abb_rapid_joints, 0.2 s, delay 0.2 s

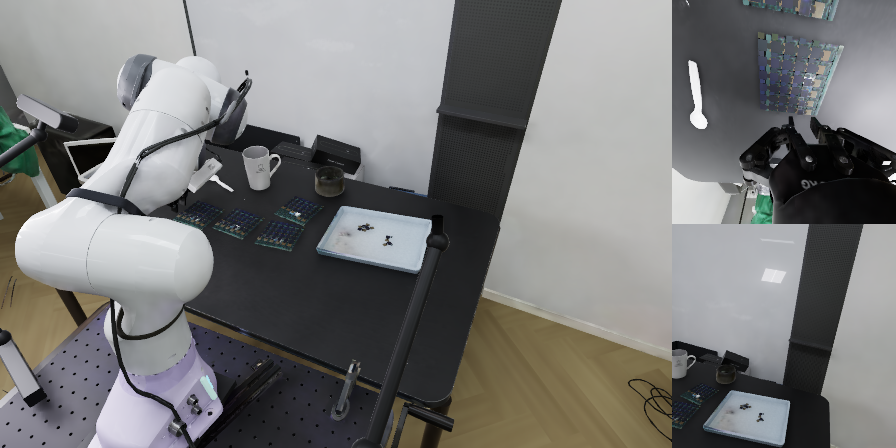R joints 11 64 29 -87 -27 153 -45, 557 457 34, 1 27 -96, -100 -1 -1, 34. Camera -285 -437 862, 71 31 -63, 39 -92 -1
MoveAbsJ [11.2,64.0,28.8,-87.4,-26.7,152.7,-44.6], vmax, fine, tool0;
g_MoveTo 34.4;

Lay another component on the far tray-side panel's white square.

MoveAbsJ [0.9,53.1,27.8,-102.7,-25.9,155.1,-43.0], vmax, fine, tool0;
g_MoveTo 34.7;
